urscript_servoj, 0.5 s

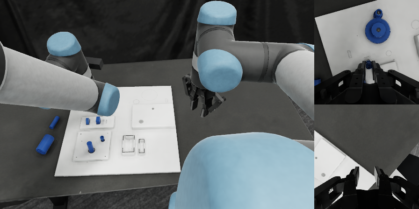R joints -193 -110 133 -113 -90 43, 340 -191 178, 0 0 -100, -83 -56 0, 30. L joints -208 -76 126 -151 -90 -8, 504 131 67, 17 -9 -98, -35 -93 2, 12. Camera -130 2 726, 67 -10 -74, -15 -99 0
servoj([-3.3707, -1.9164, 2.3174, -1.9743, -1.5671, 0.7516]) # right
rq_move(164) # right
servoj([-3.6377, -1.3263, 2.2006, -2.6378, -1.5706, -0.1345]) # left
rq_move(220) # left

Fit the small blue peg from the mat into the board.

servoj([-3.6361, -1.3010, 2.2094, -2.6707, -1.5710, -0.1329]) # left
rq_move(255) # left
